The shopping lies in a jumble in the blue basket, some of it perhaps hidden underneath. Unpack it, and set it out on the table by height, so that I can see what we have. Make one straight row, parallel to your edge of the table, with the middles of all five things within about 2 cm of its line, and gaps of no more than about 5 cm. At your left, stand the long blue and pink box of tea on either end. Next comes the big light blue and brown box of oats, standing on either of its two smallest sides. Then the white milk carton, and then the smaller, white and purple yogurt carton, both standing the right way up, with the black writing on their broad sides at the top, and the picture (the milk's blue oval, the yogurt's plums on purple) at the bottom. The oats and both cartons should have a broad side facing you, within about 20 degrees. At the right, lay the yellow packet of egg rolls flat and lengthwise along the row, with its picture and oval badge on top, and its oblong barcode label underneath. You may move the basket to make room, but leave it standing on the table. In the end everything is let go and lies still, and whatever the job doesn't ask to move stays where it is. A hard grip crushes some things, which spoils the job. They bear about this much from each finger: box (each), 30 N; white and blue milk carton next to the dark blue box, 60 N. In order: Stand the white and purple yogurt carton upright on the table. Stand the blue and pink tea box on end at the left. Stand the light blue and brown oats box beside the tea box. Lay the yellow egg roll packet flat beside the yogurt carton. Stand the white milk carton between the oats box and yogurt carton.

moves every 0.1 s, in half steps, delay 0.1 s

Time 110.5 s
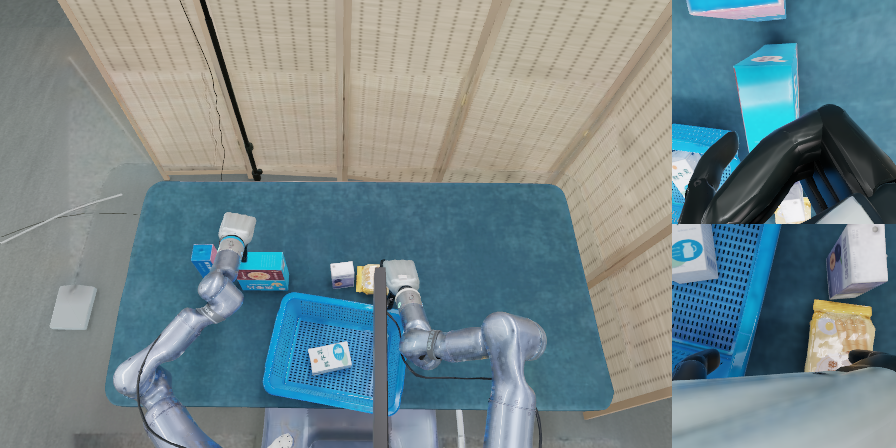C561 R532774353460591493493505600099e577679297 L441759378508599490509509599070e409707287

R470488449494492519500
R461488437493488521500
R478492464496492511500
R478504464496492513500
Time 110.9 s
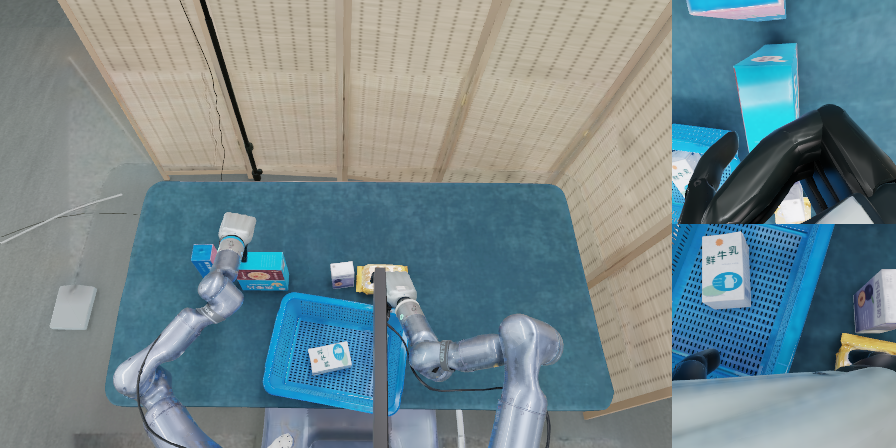C561 R526773343450585486487508599099e583679295 L441759378508599490509509599070e409707287

R469514451496492520500
R462522434493488521500
R476514457496492513500
R478520464496494511500
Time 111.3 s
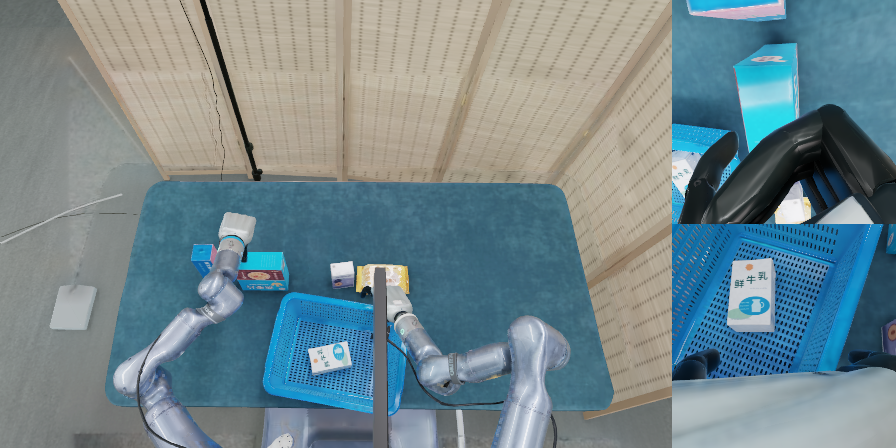C561 R520775333441578480480509597100e588686294 L441759378508599490509509599070e409707287

R471530457495492515500
R464542440492490518500
R481528460494494511500
R482536471498496508500
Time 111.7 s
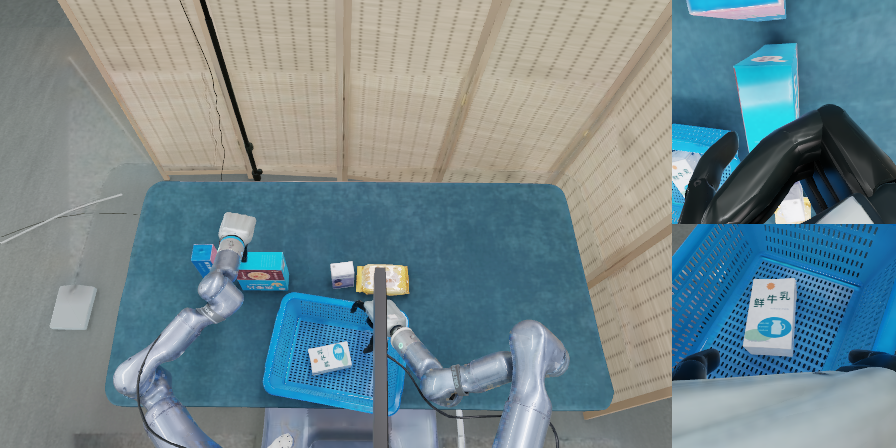C561 R514781325434571475474510596100e591696294 L441759378508599490509509599070e409707287

R475546473498496508500
R473556464496496507500
R481542475498496506500
R486536483
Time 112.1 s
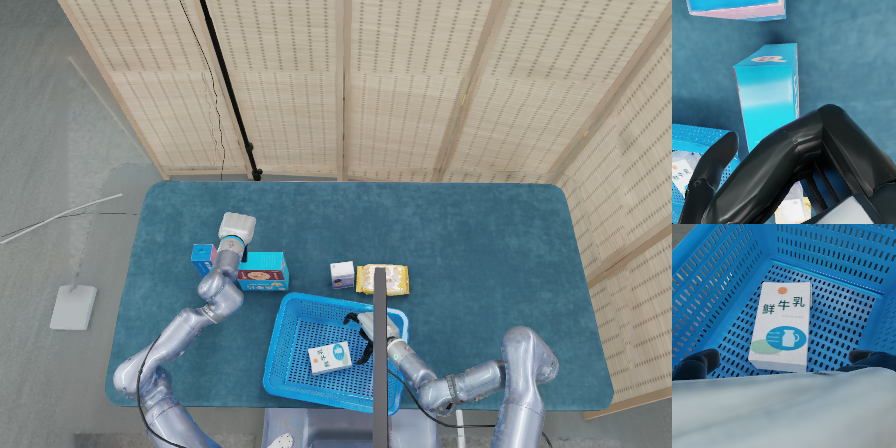C561 R510789321432568473471509595100e591705293 L441759378508599490509509599070e409707287

R488532490
R490526491
R494522494
R495518494
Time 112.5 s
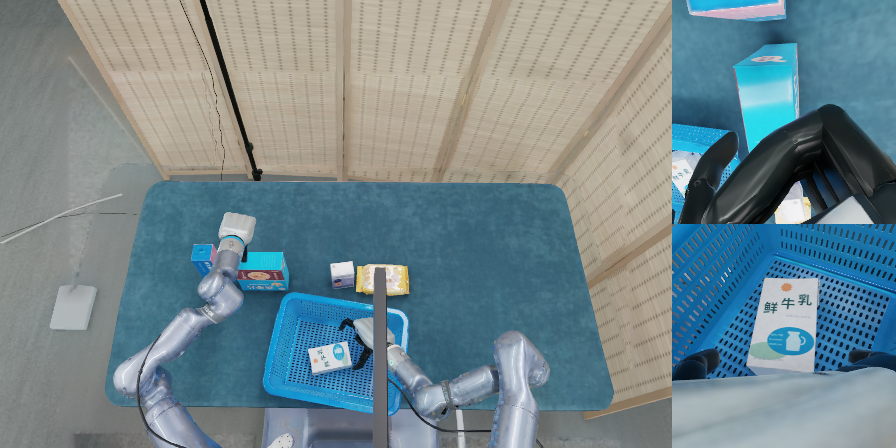C561 R507795319431567472471509595100e589712292 L441759378508599490509509599070e409707287

R495516494
R495516496
R495516496
R495516494
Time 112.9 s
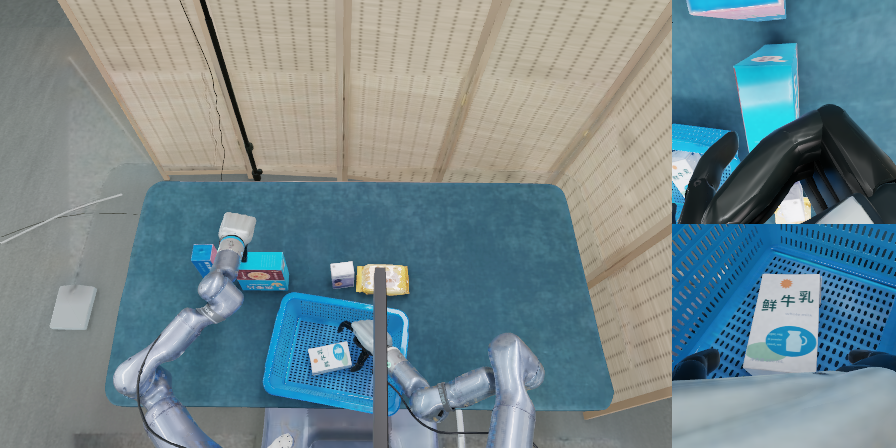C561 R506797318431567472471509595100e588714292 L441759378508599490509509599070e409707287

R499510496
R501504498
hold
hold
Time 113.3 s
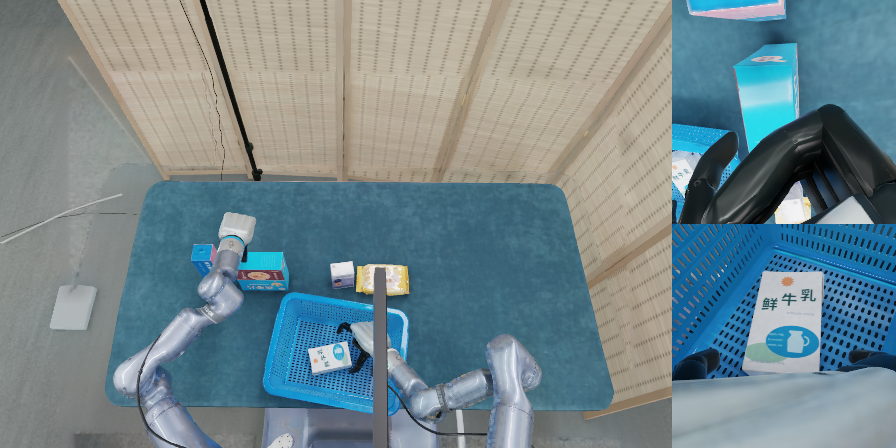C561 R506798318431567472471509595100e587716291 L441759378508599490509509599070e409707287

R499506497
R497512497
R494516494
R495516494
R495514494
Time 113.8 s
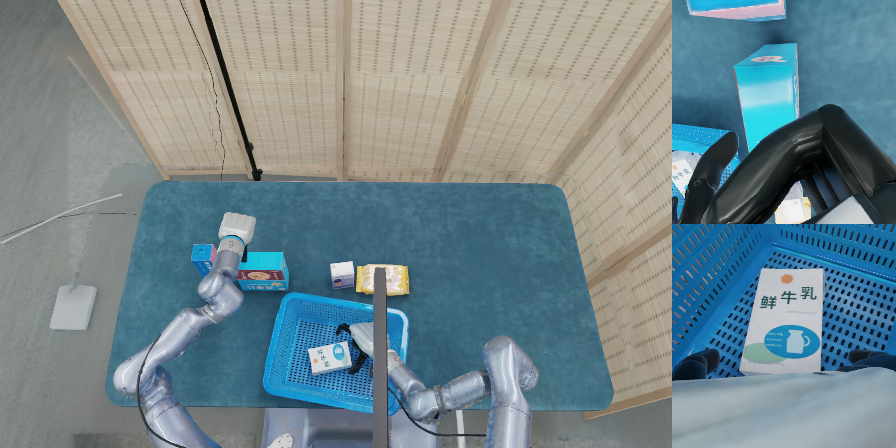C561 R505801317431567472471509595100e586718291 L441759378508599490509509599070e409707287

R495514496
R494514494
R495514494
R495516494
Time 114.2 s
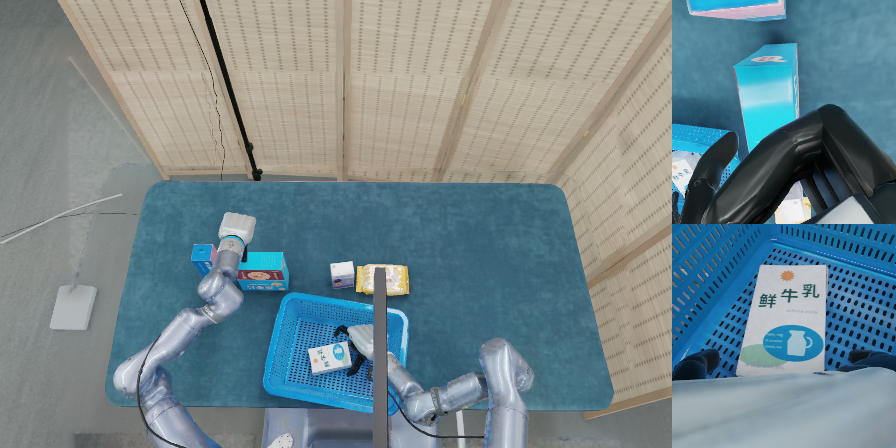C561 R504803316431567472471509595100e585720290 L441759378508599490509509599070e409707287

R495516494
R494516494
R494514494497500501500
R495508494
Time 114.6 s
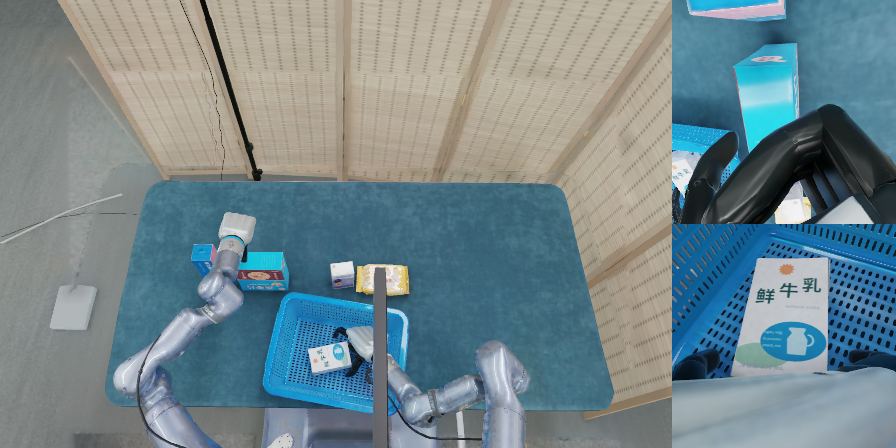C561 R503806317431567473471509595100e584722290 L441759378508599490509509599070e409707287

R498504493
R498502493
R498502493
R497502495
R497502495
R497502495
